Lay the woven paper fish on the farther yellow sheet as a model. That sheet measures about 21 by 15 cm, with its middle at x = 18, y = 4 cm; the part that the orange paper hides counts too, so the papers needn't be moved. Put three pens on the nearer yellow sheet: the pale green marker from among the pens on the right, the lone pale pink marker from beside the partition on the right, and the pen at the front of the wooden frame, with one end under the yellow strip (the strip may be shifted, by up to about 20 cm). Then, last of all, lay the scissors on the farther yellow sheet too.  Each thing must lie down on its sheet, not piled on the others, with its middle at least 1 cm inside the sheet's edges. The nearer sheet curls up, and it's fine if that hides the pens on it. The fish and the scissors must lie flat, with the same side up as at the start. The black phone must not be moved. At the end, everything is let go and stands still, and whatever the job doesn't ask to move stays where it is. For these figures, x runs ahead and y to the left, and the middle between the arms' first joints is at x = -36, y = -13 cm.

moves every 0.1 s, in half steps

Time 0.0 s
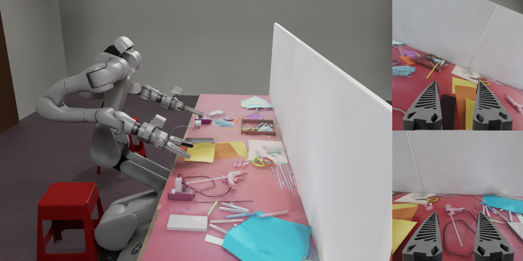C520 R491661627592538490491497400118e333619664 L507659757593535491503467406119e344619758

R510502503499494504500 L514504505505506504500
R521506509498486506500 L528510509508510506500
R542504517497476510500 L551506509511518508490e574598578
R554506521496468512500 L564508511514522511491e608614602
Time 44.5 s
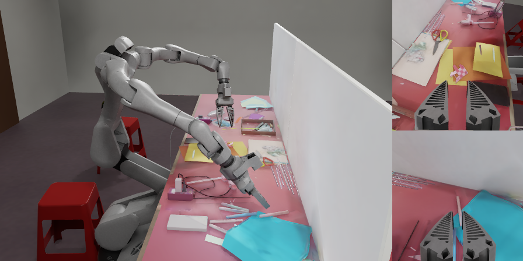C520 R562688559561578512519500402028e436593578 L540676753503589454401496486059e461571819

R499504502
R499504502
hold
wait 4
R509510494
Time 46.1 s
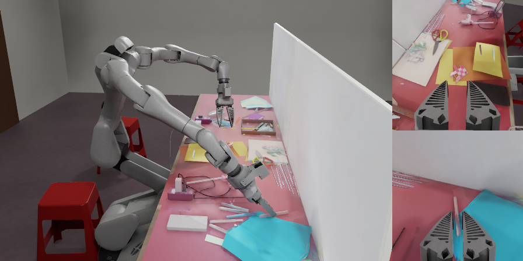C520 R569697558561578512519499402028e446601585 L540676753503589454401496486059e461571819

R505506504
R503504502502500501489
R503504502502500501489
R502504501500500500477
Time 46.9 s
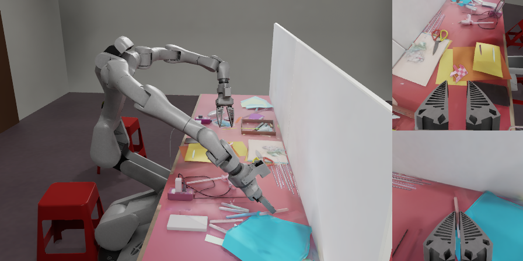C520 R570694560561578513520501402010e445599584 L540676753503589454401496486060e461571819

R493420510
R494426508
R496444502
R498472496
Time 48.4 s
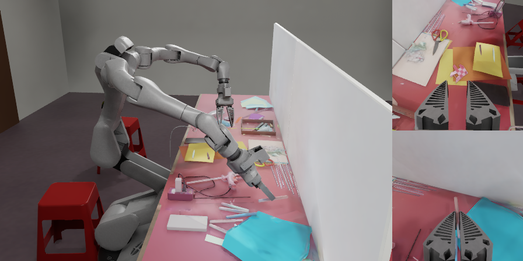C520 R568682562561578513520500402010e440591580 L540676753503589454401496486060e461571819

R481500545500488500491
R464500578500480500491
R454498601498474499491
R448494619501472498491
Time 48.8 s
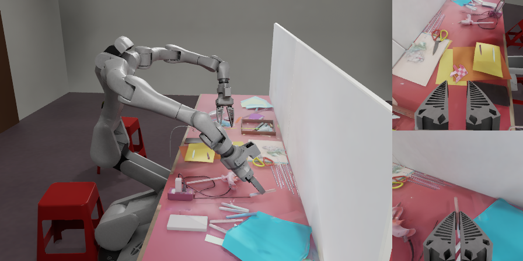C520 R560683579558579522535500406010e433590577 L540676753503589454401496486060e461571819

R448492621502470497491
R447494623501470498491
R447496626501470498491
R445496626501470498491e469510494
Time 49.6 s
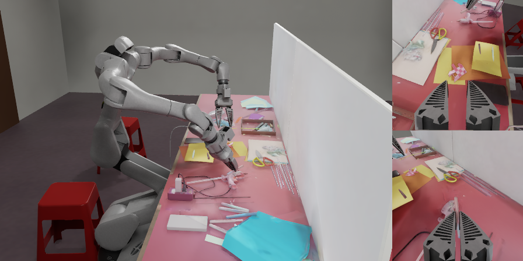C520 R538683629544578544571499430010e422590574 L539677754503589454401495486060e461571819

R439502627502468501491 L512488497
R441500628502468501491
R441502631502468501491 L493510502
R439504630500468500491 L506508479
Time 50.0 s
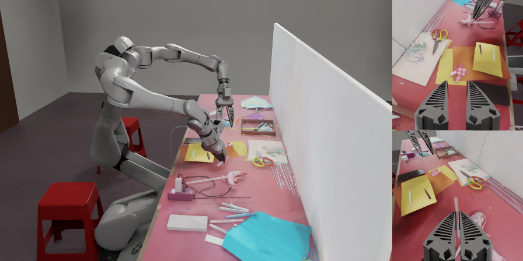C520 R527683654533578553585500447010e426590575 L541676753503589454401496485060e463570818

R439504630500468500491e536514509 L522500454498500499500
R435506629502468501491e543518513 L542502414494500498507
R425518629501468506491 L557506385494498498507
R431514628500466503491 L559510369494498498509
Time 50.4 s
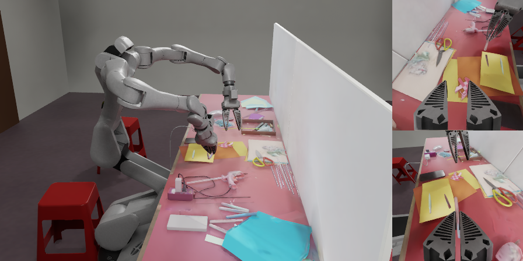C520 R515683678521578559594500467010e435592578 L550676735506586450401498484066e472571810

R437506633500466500491 L559510366494500498506
R441514621500468500491 L559512366496500499508
R445524609502470501491e563532540 L559512366496500499506
R465546569502484501491e537546531 L557512365494500498508e561534400
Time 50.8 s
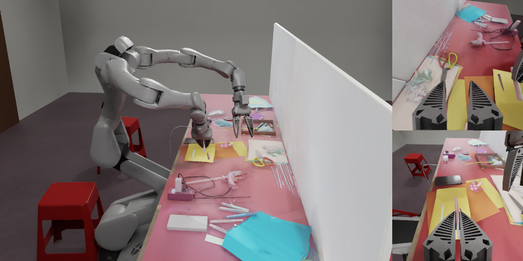C520 R507686700510578562599498486010e447595584 L564676709508584446401499483075e486574793

R472572534499494504491 L559512366494500498506e554538393
R484560511 L547540375497500500507
R491534508 L538554381497500500505
R495516506502500501517 L520550415
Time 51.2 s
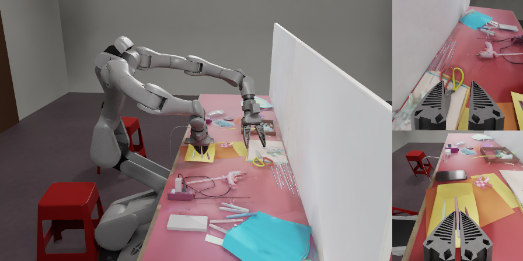C520 R504695702508579561599500488010e449600586 L574682686510582443402499482081e494581773

R496506505502500501517 L506546449
R496502505503500500515 L503528482
R496502505 L501512496
R496502502 L502504504
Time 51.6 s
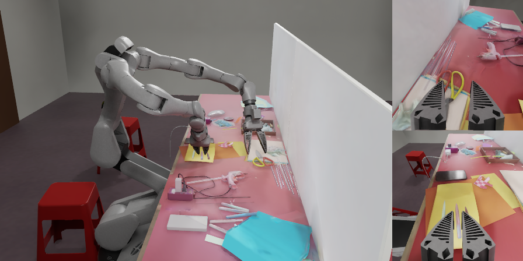C520 R504695702508578562599499488024e449600586 L574687681509581443402499482081e495584766

R496502502 L502502504
L502502504
L504502505
L503500502
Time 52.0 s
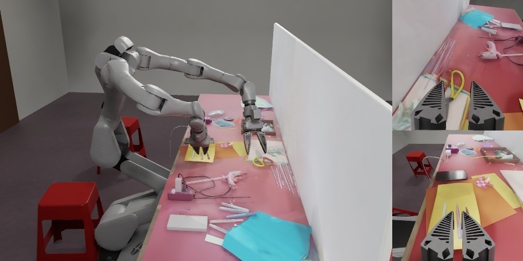C520 R504696702508578562599500488024e449600586 L574687681509582443402499482081e495584766

hold
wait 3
R500476500 L503514492500504497500
R500454500 L506528485502506494500
R501424466492502501510 L501538478501506496500
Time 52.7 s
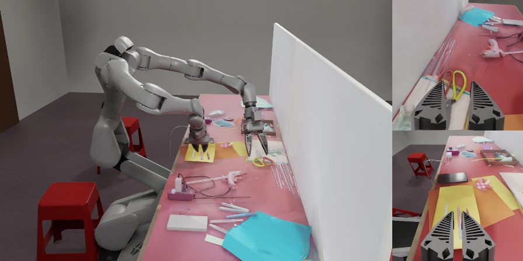C520 R502691702507578562599501488026e448598585 L576690680511582444401502485081e495586763

R498408433486504502510 L498538476500506497500
R498424393477506500523 L497532480
R496450369470508503519 L495524484
R496466364470510503525e458476476 L494516488
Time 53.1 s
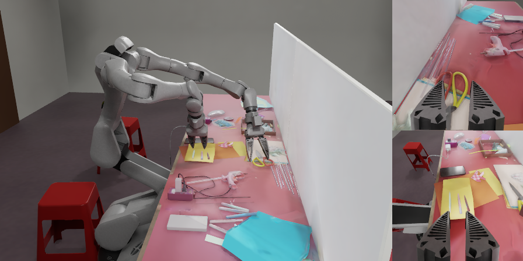C520 R500679682507587548599501485051e442588580 L577695677511582443401504486081e495589756

R496470366472508501517e457486480 L494514491
R488486400479508504515 L495512494
R493488437488506503508 L495510496
R503488470494502501505 L495508496502500501489
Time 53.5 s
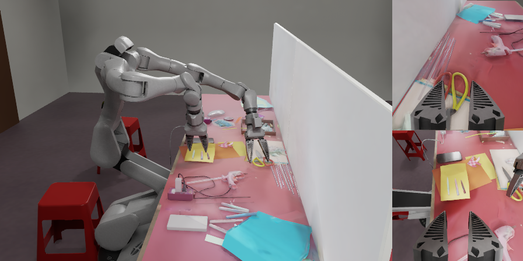C520 R499676665507593537598500481068e436587577 L576696675511582443401504487079e495589754

R502492487 L495508496502500501489
R504496495 L496506499499500502464
R502498497 L497504500499500502471
R502498497 L496502502499500502480
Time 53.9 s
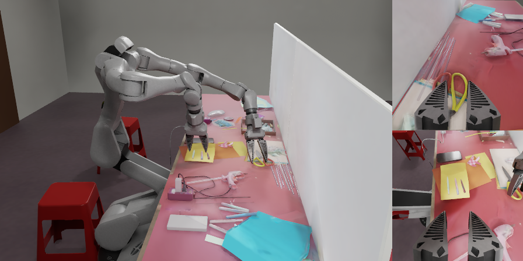C520 R499676664507593537598500481069e436586577 L577696675511582443401504487061e495589753

R502496497 L494502501500500503480
R502498497 L493480502502500501480
L489458504e505480554
L489444512
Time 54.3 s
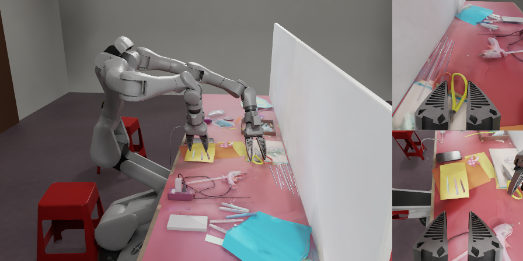C520 R499675664507593537598500481069e436586577 L574692675510582444401503487061e495588758

L487448518
L492468511
L501484506
L503494500
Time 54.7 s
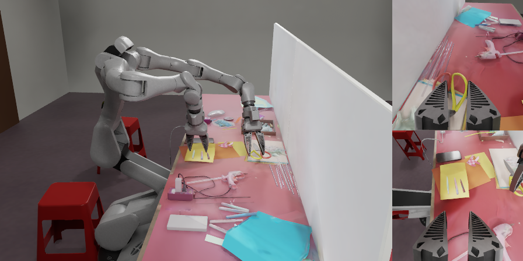C520 R499675664507593537598500481069e436586577 L573687677510582444401503487061e495585765

L501494498
L501494498
L501496498
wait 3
L486498512498504499490
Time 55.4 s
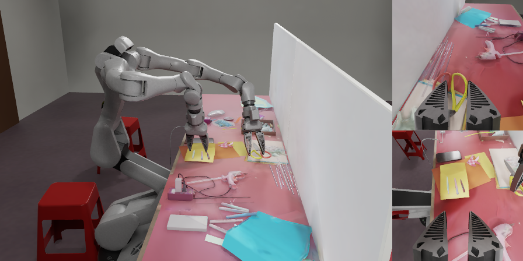C520 R499675664507593537598500481069e436586577 L572687677510582444401503487061e495585767

L471500525498510499490
L440504552499522502490
L414508573500532503490
L408506588500536500490
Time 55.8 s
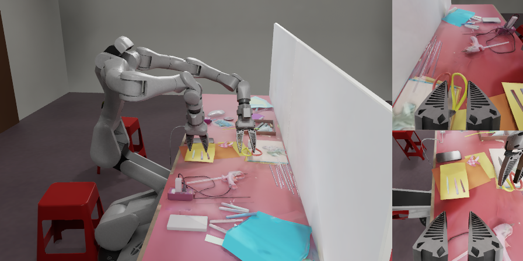C520 R499675664507593537598500481069e436586577 L560687687500582442400503504061e492584779

L406504591501536498490
L413510585501536498490
L420514575500534500490
L448534549500520500490
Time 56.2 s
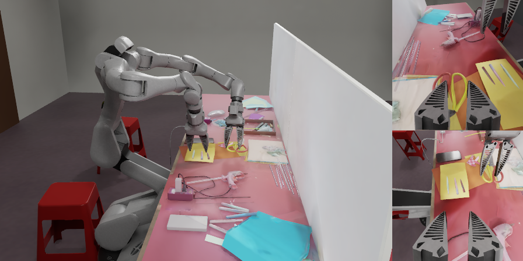C520 R499675664507593537598500481069e436586577 L544688702488582443404504527061e488584791

L469554527500506500490
L484548511
L490534507
L495518504502500501518
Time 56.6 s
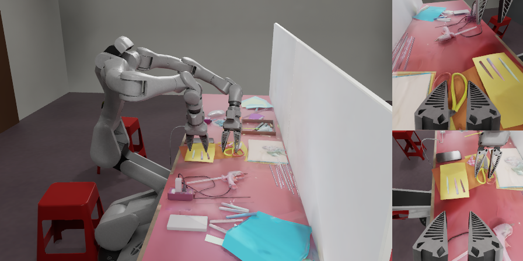C520 R499675664507593537598500481069e436586577 L541695704487581443404504528062e487587792

L496510502502502501518
L499506502502502501516
L496506502
L496506502
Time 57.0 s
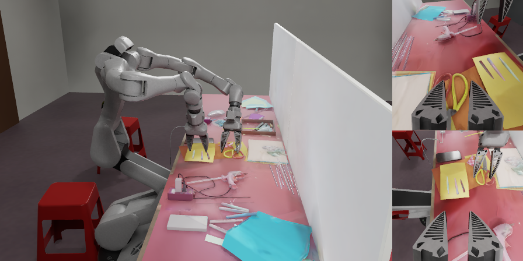C520 R499675664507593537598500481069e436586577 L542695704486581444404503528077e487588792

L495506504
L496504502
L496502502
hold
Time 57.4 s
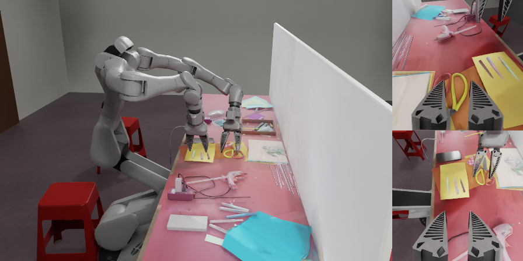C520 R499675664507593537598500481069e436586577 L541696704486582444404503528077e487587792

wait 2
L500476500
L500452500
L509420532501492498500
L514402561501484498500
